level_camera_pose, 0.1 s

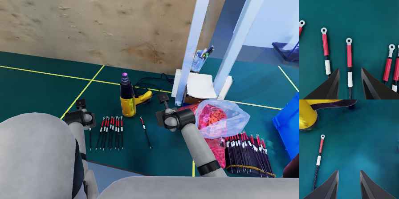R 69 582 459, -23 75 62, 94 0 35, 30. L -314 646 464, -16 82 55, 96 0 29, 31. Base. Camera 690, 1 71 70, 100 -2 0
R517646365477575562594500535030 L421662366484582555596500529031 B500500500

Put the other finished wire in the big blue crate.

R511650365474576560592500540031 L422662365484582554596500529032
